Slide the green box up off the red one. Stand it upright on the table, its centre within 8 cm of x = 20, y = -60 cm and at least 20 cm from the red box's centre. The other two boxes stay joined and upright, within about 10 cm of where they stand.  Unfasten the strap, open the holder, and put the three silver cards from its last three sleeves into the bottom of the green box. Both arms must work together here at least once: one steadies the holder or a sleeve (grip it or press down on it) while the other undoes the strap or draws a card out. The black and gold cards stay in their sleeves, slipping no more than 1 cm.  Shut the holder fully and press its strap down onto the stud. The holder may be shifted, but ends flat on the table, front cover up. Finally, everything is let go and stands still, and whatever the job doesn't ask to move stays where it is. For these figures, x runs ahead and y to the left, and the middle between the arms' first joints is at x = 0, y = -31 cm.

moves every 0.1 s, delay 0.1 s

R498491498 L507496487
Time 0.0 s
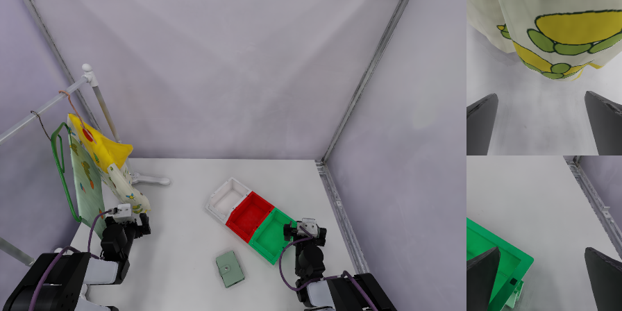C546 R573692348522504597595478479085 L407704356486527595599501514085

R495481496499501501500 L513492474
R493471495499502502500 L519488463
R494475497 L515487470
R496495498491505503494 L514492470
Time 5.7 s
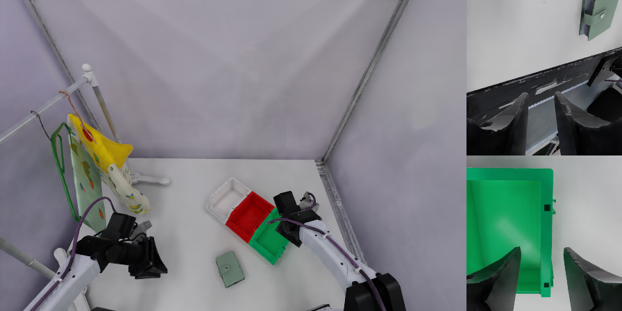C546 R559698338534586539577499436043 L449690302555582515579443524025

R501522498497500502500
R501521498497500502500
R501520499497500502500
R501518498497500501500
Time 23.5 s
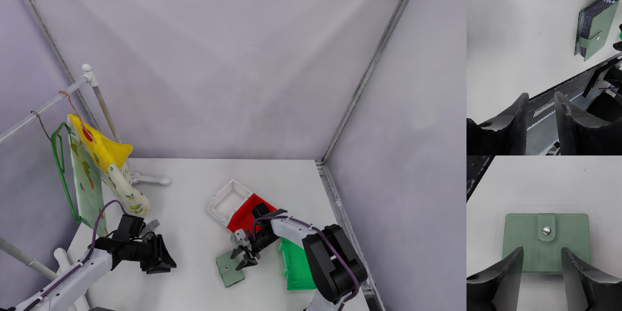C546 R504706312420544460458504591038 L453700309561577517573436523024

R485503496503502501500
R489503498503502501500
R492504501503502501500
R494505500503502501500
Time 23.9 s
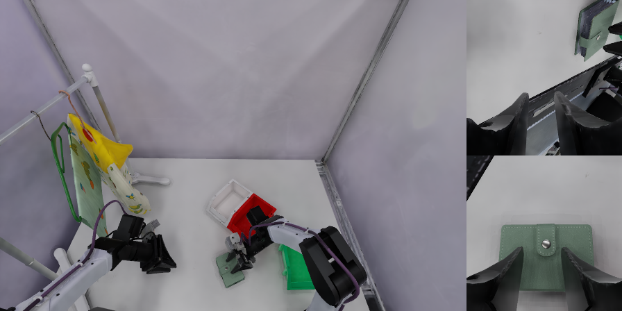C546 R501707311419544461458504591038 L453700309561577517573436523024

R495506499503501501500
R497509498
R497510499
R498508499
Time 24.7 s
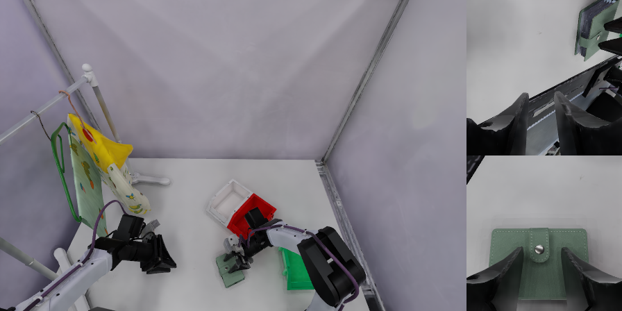C546 R499709311418544463459500591038 L453700309561577517573436523024

R501505497
R501504499
R501504499
R501504499
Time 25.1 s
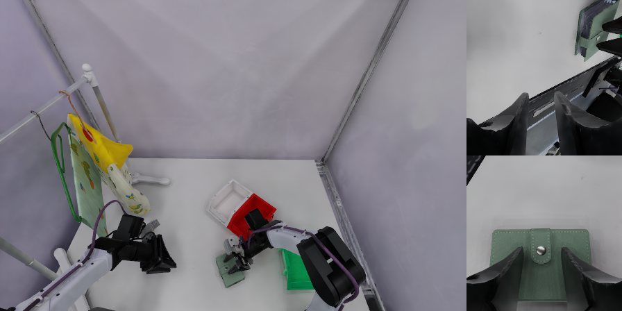C546 R499709311418543463459501591038 L453700309561577517573436523024

R502504499
R502504499500500498462
R502504499500500498462
R502504498500500498476
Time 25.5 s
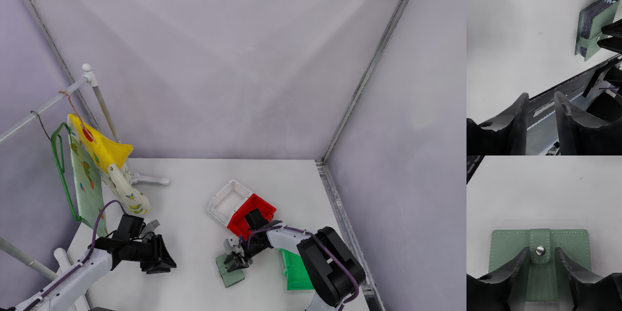C546 R499709311418543463459501591019 L453700309561577517574436523024

R502504499501500498482
R502504499501500498482
R502504499501500497482
R503504499
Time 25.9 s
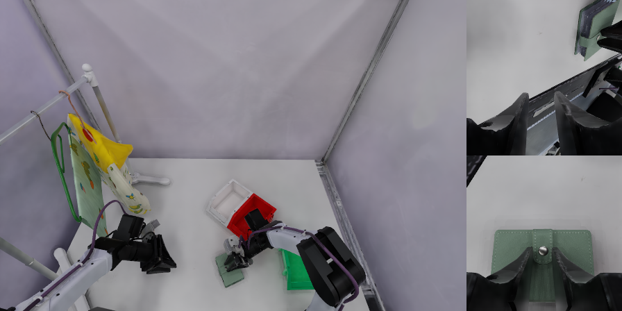C546 R499709311418543463459501591019 L453700309561577517574436523024

R503504499
R502504499
R502504499
R503504499
R502504499
R502504499
R503504499
R502497499
R502490499
R495487498501501497490
R488484497
R476485495501503499490
R466486495500504501490
R460486498502506502490
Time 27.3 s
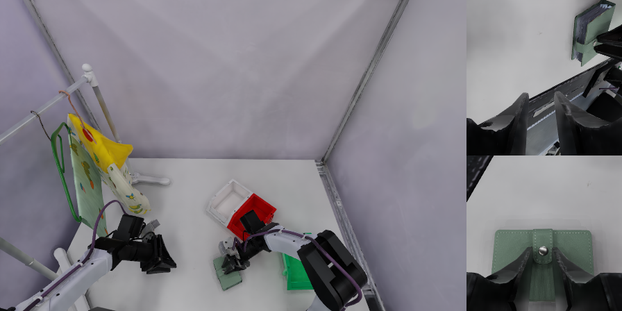C546 R494709307420546462459504591020 L453700309561577517574436523024

R456486501502508503490
R455486504503509503490
R454486506503509504490
R453486508504509505490
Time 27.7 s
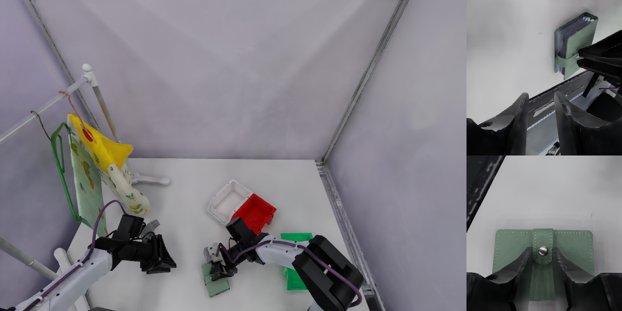C546 R483709303420548464462506592020 L453700309561577517574436523024

R453487508504509505490
R463486511504508505490
R464486512504507505490
R466486512504506505490
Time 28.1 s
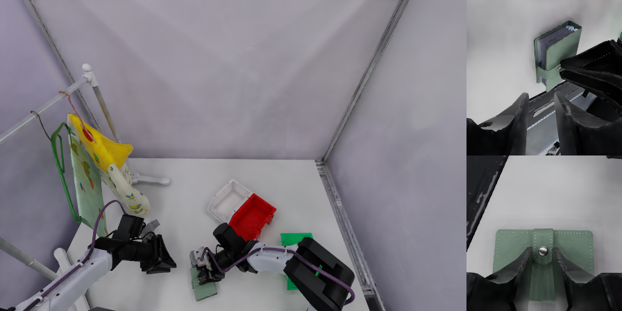C546 R473709301418548468467506594020 L453700309561577517574436523024

R466486512505506505490
R470486512505505505490
R476490511505504505490
R480493512504503505490
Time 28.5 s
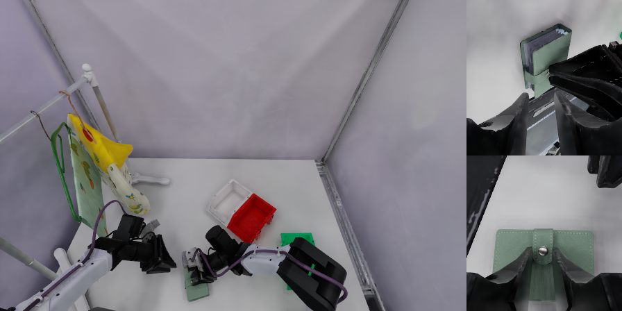C546 R468709300417548471470506595020 L453700309561577517574436523024

R482495512505503505490
R484497511505502504490
R487501511505502503490
R489504510505502503490
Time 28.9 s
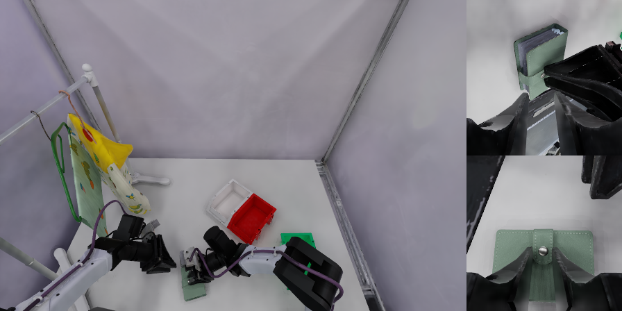C546 R466709301416546471471506595020 L453700309561577517574436523024

R490505510505502502490
R492505509504502501490
R494505509504502500490
R495505508504502500490
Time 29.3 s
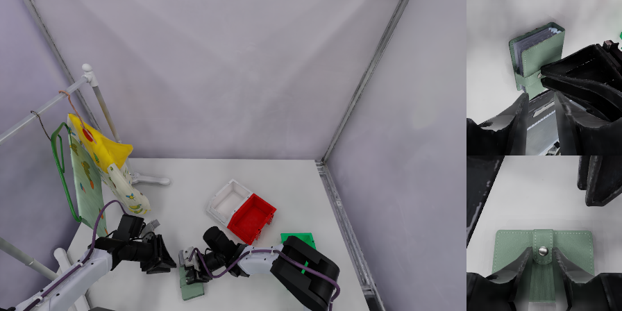C546 R465710301415544472470504595020 L453700309561577517574436523024

R495505508504502500490
R496505508504502500490
R496505508504502499490
R497505507503502499490
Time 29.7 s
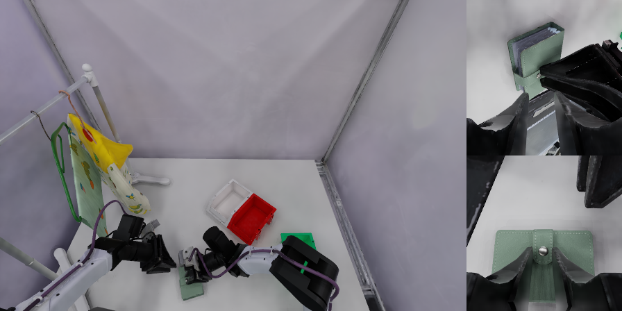C546 R464709301414543471470504595020 L453700309561577517574436523024

R497505507503502499490
R497505507503502499490
R497505507503502499490 L505508500501500498491
R497505507503502499490 L510515499502501495491
R497505507503502499490 L514523499502501492487
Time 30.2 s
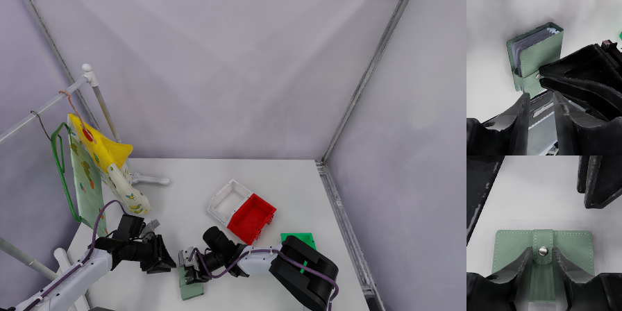C546 R464709301414543471470504595020 L454700310562576519573435522016

R498505507503502499490 L516529496501502491492
R498505507503502499490 L514521497501502491495
R498505507503502498490 L515516499503502491492
R498505507503502498490 L514512500504502491493
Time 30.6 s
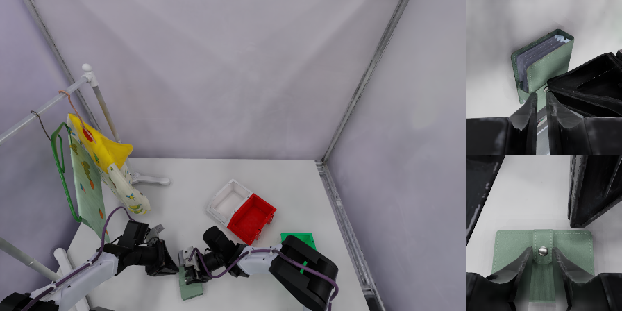C546 R464710301414543472470504595020 L457708310566573519570432521001

R498505507503502498490 L513514497502502491500
R498505507503502498490 L510512495500502492500
R498505507503502499490 L508510496500502494500
R498505507503502499490 L507509496500502495500
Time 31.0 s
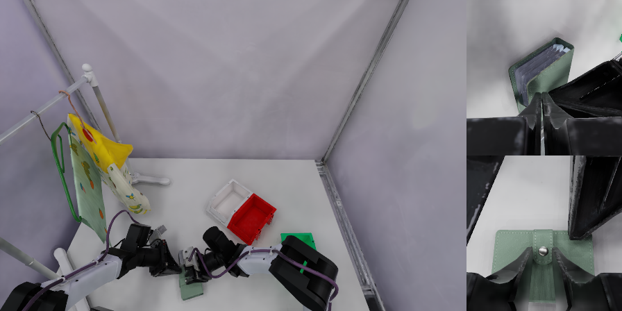C546 R464710301414543472470504595020 L459711310568570520567429520000

R498505507503502498490 L506509494500502496500
R498505507503502498490 L504511491499502496500
R498505507503502498490 L504512491499502496500
R498505507503502498490 L503513491498502497500
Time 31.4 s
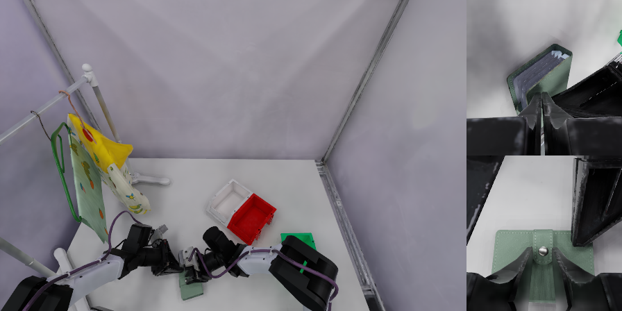C546 R464710301414543472470504595020 L460712311570568521566427518000

R498505507503502498490 L501513490497501498500
R498505507503502498490 L499513489497501500500
R498505507503502498490 L498513488497501501500
R498505507503502498490 L498513488497501501500
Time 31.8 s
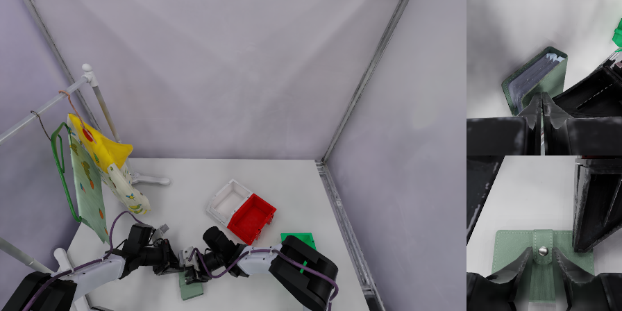C546 R464710301414543472470504595020 L461712312572566521564425517000

R498505507503502498490 L498513488497500501500
R498505507503502499490 L498513488497501501500
R498505507503502498490 L497513488496500502500
R498505507503502498490 L496513488496500503500
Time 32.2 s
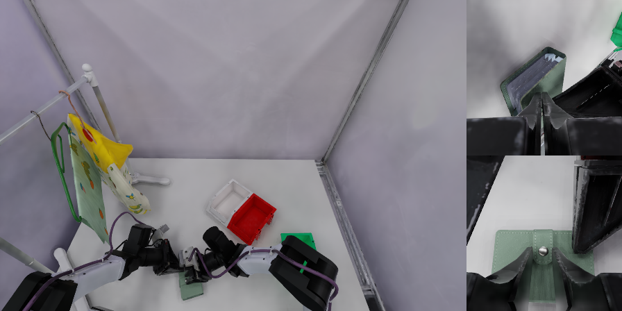C546 R464710301414543472470504595020 L461712312573565522563424516000

R498505507503502498490 L496513488496500503500
R494500507505501497490 L489521486494499509500
R492497507506500496490 L482528485492497514500
R491496508506500496490 L481529485492497514500
R488492508507500496490 L482528485492497514500
R485487509509499496490 L482528485492497514500
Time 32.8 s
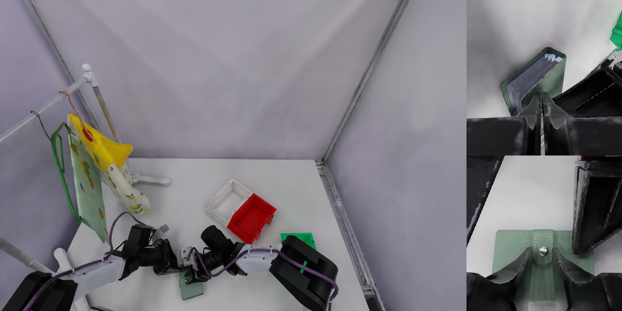C546 R464710301416546470469505595020 L461712312573565522563424516000

R485487509509499498490 L482528485492497514500
R483484509510499499490 L482528485492497514500
R482482509511499501490 L482528485492497514500
R480480510511498502490 L482528485492497514500
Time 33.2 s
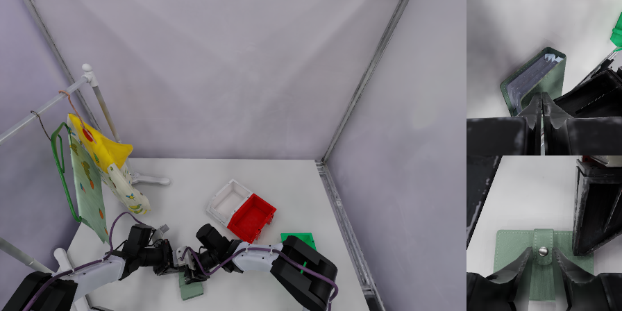C546 R463709301420553470469507595020 L461712312573565522563424516000

R481480510511498504490 L482528485492497514500
R479479511511498505490 L482528485492497514500
R478477511511497506490 L482528485492497514500
R476474512512497506490 L482528485492497514500
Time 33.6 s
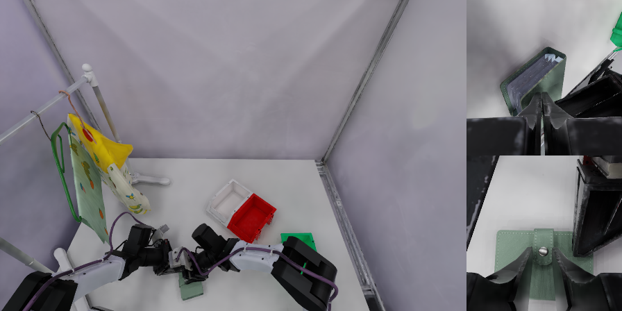C546 R463709301424558471469507595020 L461712312573565522563424516000

R475473512512496507490 L482528485492497514500
R476473512511496509490 L482528485492497514500
R476473512511496511490 L482528485493497514500
R477474512510496512490 L482528485492497514500
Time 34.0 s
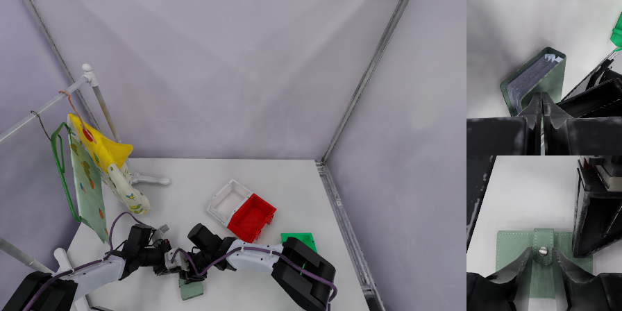C546 R463709301426562472470507595020 L461712312573565522563424516000

R477474512510496512490 L482528485492497514500
R477474512510496512490 L482528485492497514500
R477474512510496512490 L482528485493497514500
R477474512510496513490 L482528485492497514500
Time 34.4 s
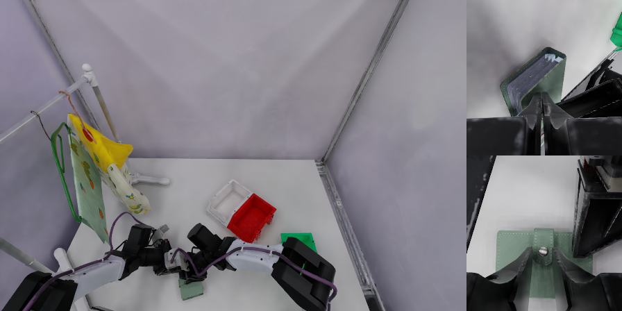C546 R463709301427562472470507595020 L461712312573565522563424516000

R477474512510496513490 L482528485492497514500
R476474512511496509490 L482528485492497514500
R475473511512496506490 L482528485493497514500
R474473511512495503490 L482528485492497514500
R473473511513495502490 L482528485492497514500
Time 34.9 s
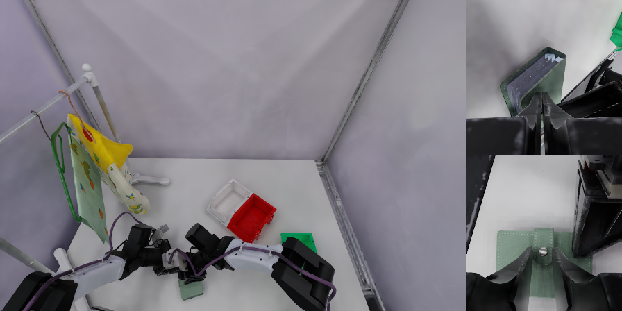C546 R462709301430566473470507595020 L461712312573565522563424516000

R474474511512495505490 L482528485492497514500
R475475512511495509490 L482528485492497514500
R476475512510495512490 L482528485492497514500
R476475512509495513490 L482528485492497514500
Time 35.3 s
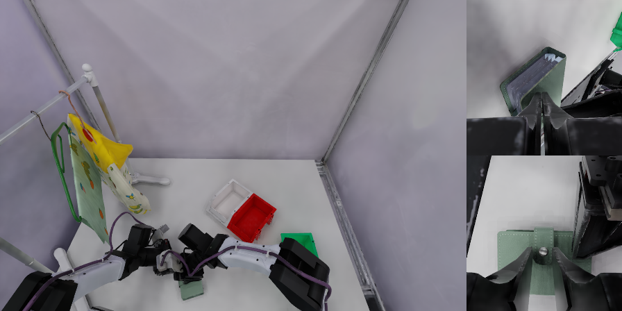C546 R462708301435571474470508595020 L461712312573565522563424516000

R476475512509495513490 L482528485492497514500
R476475512509495513490 L482528485492497514500
R476475512509495513490 L482528485492497514500
R476475512509495513490 L482528485492497514500
R475475511510495509490 L482528485492497514500
R474475511511495506490 L482528485493497514500
R473475511512495503490 L482528485492497514500
R473475511512494502490 L482528485492497514500
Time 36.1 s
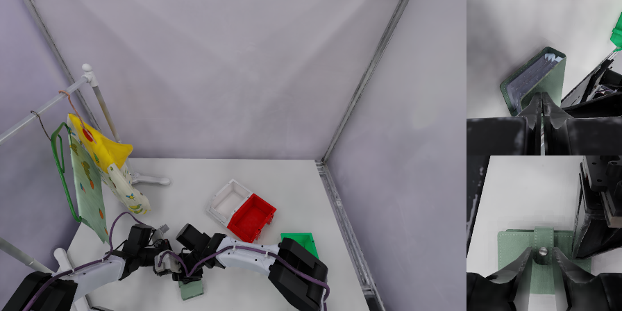C546 R461708301440576475470508595020 L461712312573565522563424516000

R474475511511494505490 L482528485492497514500
R475476511510494509490 L482528485492497514500
R476476512509494512490 L482528485492497513500
R476476512508494513490 L482528485492498513500
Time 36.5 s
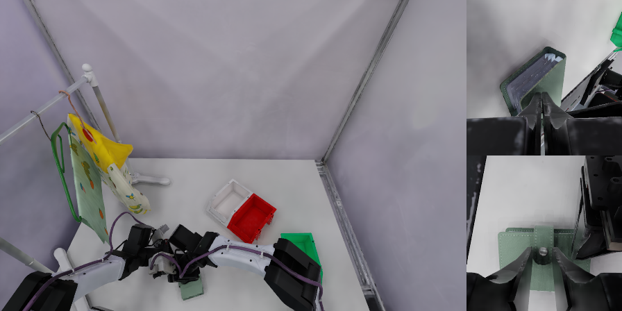C546 R461708300444579476470508595020 L461712312573565522563424517000

R476476512508494513490 L482528485492498514500
R476476512508494513490 L482528485492497514500
R476476511508495513490 L482528485493497513500
R476477511508496513490 L482528485493498513500
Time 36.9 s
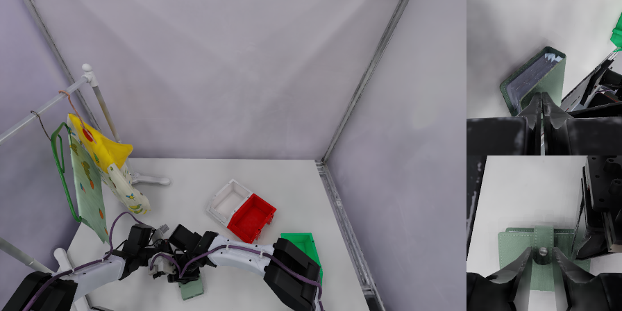C546 R461708300445580475469508595020 L461712312573565522563424517000

R476477511508496513490 L483528485493498513500
R477477511507496513490 L483528485493498513500
R487487509503499506517 L483528485493498513500
R498496507499501500517 L482528485493498513500
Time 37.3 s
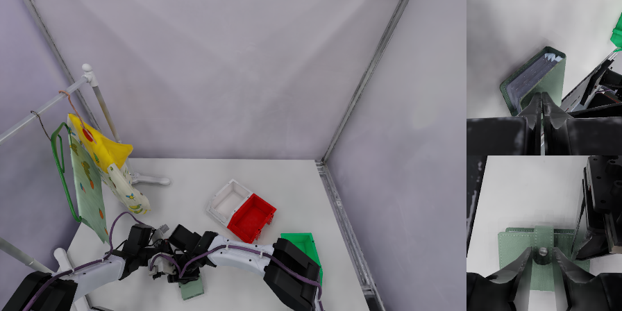C546 R459706300444579475466506594027 L461712312573565522563424517000

R498497507499502500516 L483528485493498513500
R509508505497505495500 L483528484493498513500
R522505508496506501500 L487516485494499510500
R532498511494507509500 L492505486495500506500
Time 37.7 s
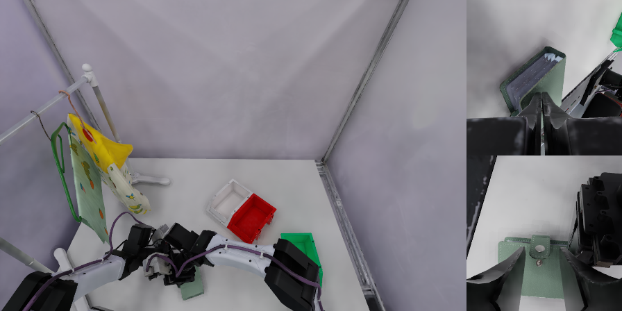C546 R457704300442577473463504593034 L461712312572565522563424517000

R543493514493508515500 L492496486496501501514
R549484515492509519500 L493489486498502495511
R545476509491507522500 L490487487501502487535
R542478501489505523500 L486488486502502480525
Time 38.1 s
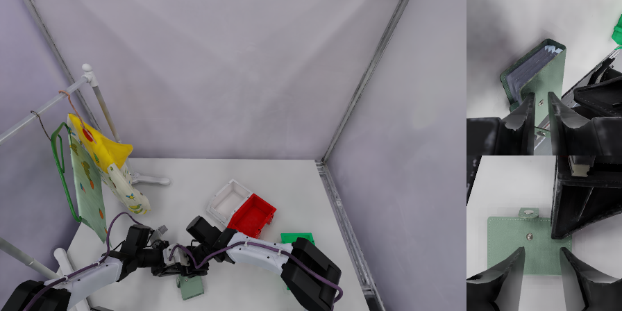C546 R467700308426563478469496595035 L459710311573565523562424517018

R539486496486506516500 L490496484503503477527
R536493494483508510500 L497501485506505475511
R529498492479512500500 L504499490507506480507
R527503489475516492500 L504495496508505486500
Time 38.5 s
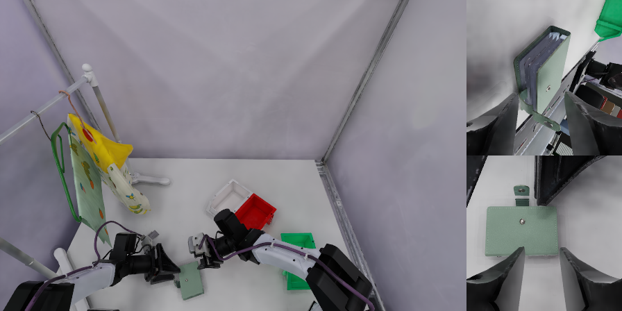C546 R474693311414547480474493596035 L456713306582552522548415522045

R527507489472519486500 L504488502510504490500
R529510489470521482500 L502489502508503493500
R532513492469524479495 L501492499505502494500
R533513495469526478495 L501494498503502495500
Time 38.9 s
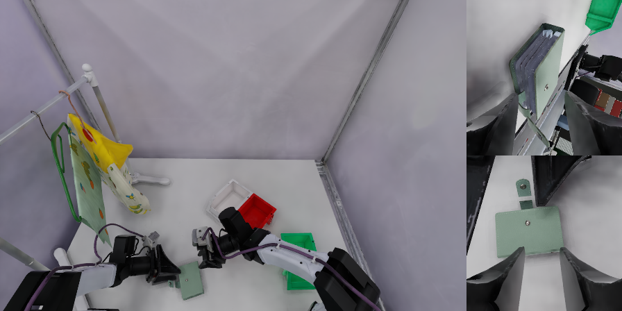C546 R476691311414548483484507598035 L456711307585546524544411515045

R533512496469526477495 L501496497502502496500
R534513495470527477500 L501498497
R535513494470527477500 L500499498
R536514493469527477500
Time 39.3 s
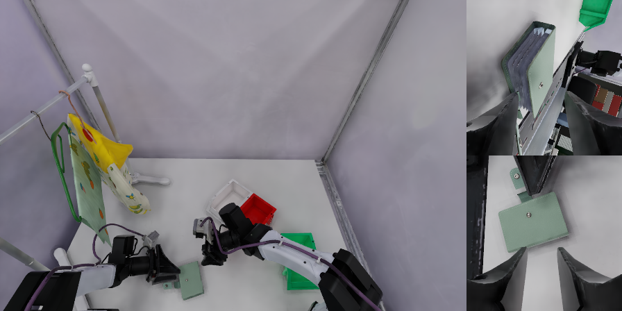C546 R480690313418557490505525597030 L457709307588542523541409512045

R536513493469527477500
R535512493470527477500 L500502499
R535513492470527477495 L500502499
R536516490469527476495
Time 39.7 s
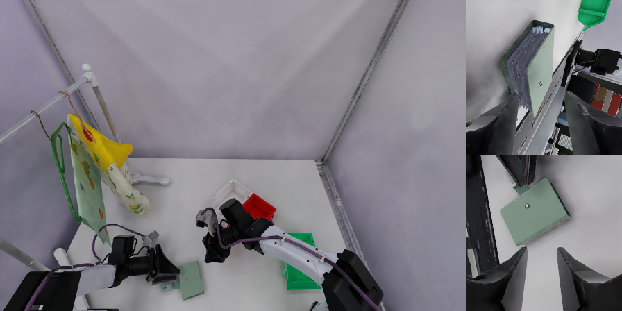C546 R482688315423563494522536590029 L457709306588542523540409512045

R537517490469528476495
R537519490468528475500
R537520489468528475500
R537520489468528475500
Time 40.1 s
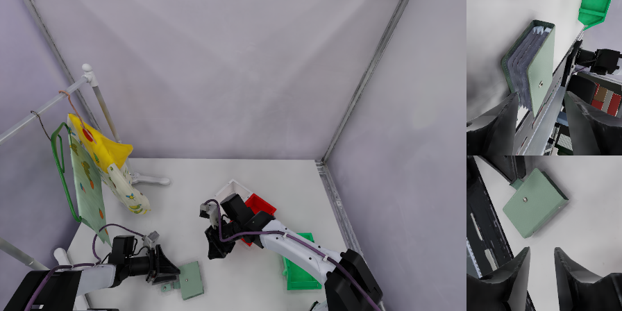C546 R486687317430572497544547577024 L457709306588542523540409512045

R538519488468528475500
R538518488468528475500
R537517487469527476495
R536517486470526477495
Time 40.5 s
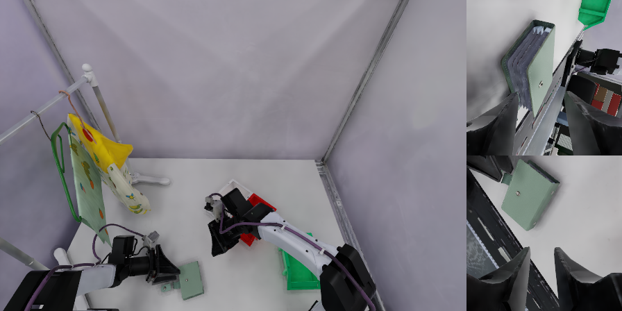C546 R490687319438578496560551561023 L457709306588542523540409512045

R534516484473523479500
R533514484474522479500
R533513484474522479500
R531512484475521480500
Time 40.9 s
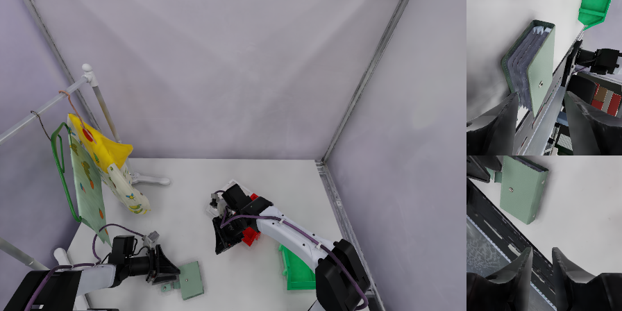C546 R492687320444583494572552547020 L457709306588542523540409512045

R530513483478518482500
R527513482481515484500
R525513482483512486500
R523512483485511487500
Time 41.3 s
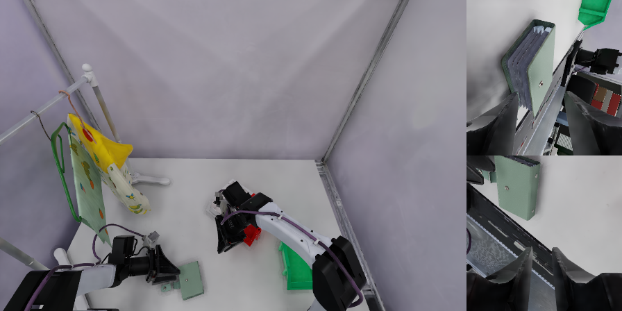C546 R494688319448585492577551538020 L457709306588542523540409512045

R522512484485510488500
R522512484486510488500
R521511485487509489500
R517510485489507491500
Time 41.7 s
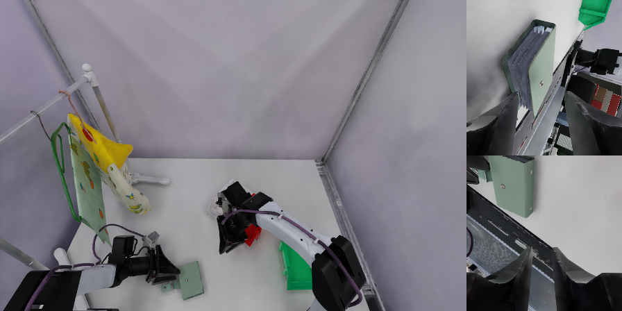C546 R497689319451587491581549531020 L457710306588542523541409512045

R513508485491504493500
R509507487493502495500
R506504492496500497500
R502502496
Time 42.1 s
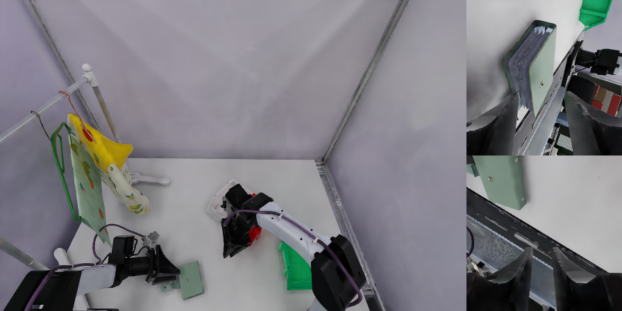C546 R500690316456589486586546524020 L457710306587543523541410513045

hold
hold
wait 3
L504500501
L509500502500499500500
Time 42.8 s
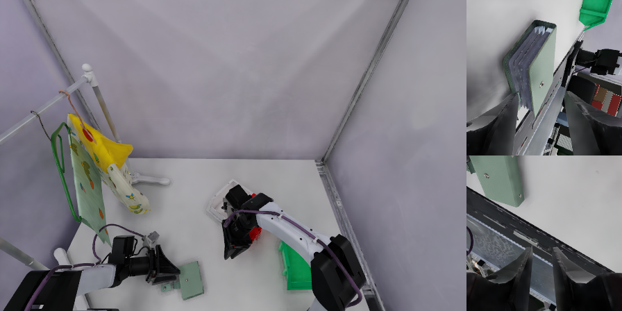C546 R500691315457589485586545524020 L457710306587543523541410513045

L513501503
L515500505
L513496508503498500500
L511492511504498500500
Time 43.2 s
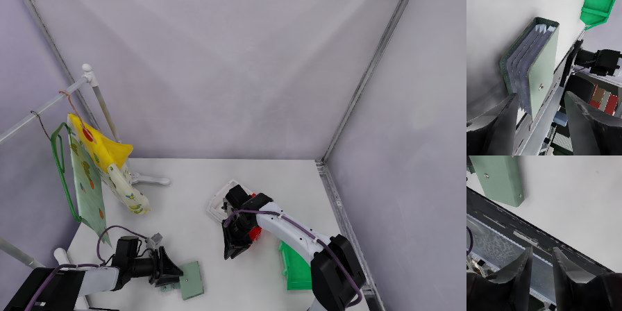C546 R500691315457589485586545524020 L460711305587544522541410516045

L510486510505498500500
L510480509505498500500
L514474510506499499500
L518472510504500499500
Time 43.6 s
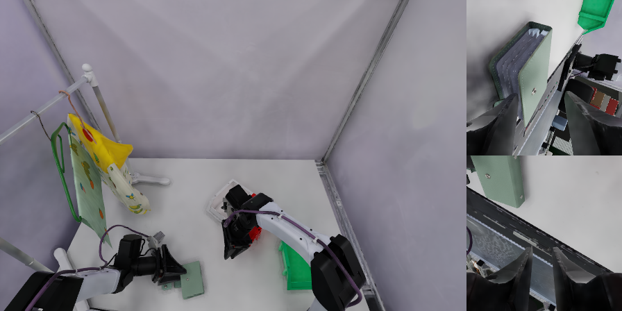C546 R500691316457589486586546524020 L463707307586544524542410515045

L525474511
L530474515
L534478517502498500500
L537480520504497499500
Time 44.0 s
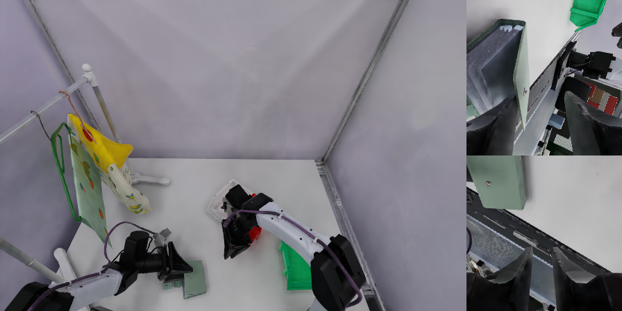C546 R500691316457589486586546525020 L470703306587545520543411516045

L539485524505496498500
L539489526506496498500
L530488525507495497500
L528487525509496496500
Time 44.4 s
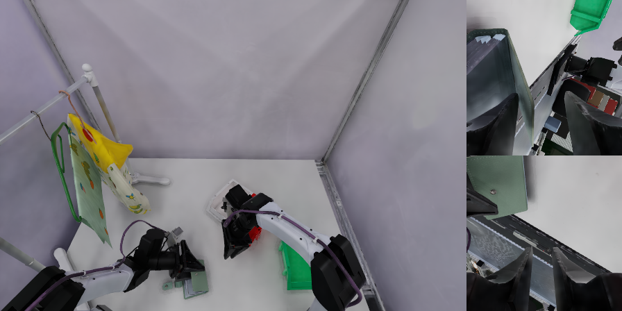C546 R500691316457589486586546525020 L480705308585549519546413519045

L526486524510496495500
L527488523509497495500
L524486521509498495500
L521486520510498494500
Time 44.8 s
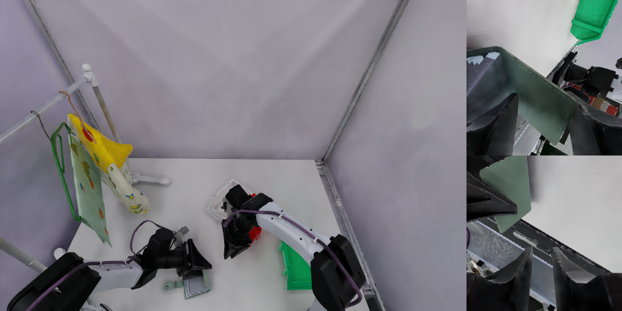C546 R500691316457589486586546525020 L484706310585550520546413520045

L519486519510498494500
L519487518509499495500
L519487517509499495500
L519488516509499495500
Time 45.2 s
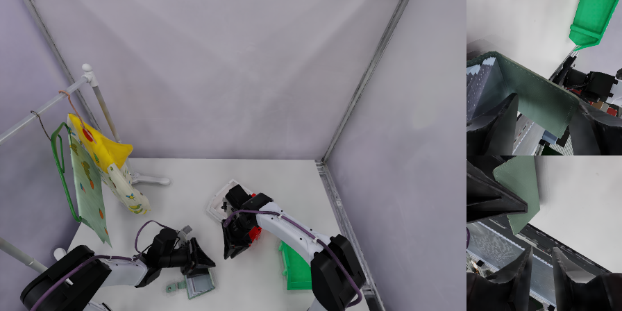C546 R500691316457589486586546525020 L487707312585549521545413520045

L518490515509499495500
L516490514508499496500
L513490512507499497500
L511491510507499497500
